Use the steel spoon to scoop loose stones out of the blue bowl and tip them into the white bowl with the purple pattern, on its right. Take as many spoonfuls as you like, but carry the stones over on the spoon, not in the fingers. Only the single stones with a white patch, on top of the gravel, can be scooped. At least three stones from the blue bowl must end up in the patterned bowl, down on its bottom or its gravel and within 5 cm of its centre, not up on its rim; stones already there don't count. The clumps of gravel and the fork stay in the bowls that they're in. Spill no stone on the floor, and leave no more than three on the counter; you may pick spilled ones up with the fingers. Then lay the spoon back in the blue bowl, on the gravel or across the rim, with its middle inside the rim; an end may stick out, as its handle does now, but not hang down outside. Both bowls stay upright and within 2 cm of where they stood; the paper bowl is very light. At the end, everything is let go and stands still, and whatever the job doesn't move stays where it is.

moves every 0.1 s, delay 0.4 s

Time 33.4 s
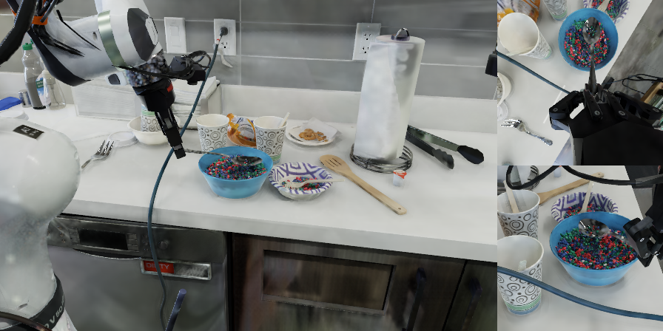C528 R462601449527596509534500406025e425470351

R507514505
R507513506
R507512507501502499490
R507509507
R507508507
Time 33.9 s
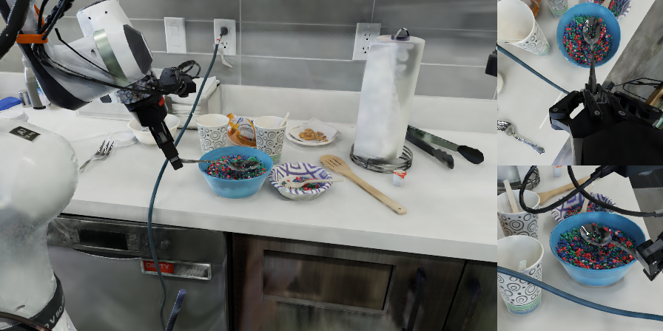C528 R461606447532594512536500407025e424470353

R507509508502502499490
R508508508
R508506508
R507504507
R507502507
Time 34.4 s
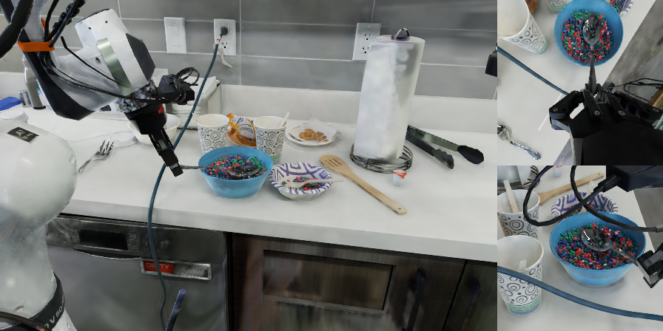C528 R461609447533594512536500407025e425470356

R507502507
R507502507
R507502507
R505502506
R503501505
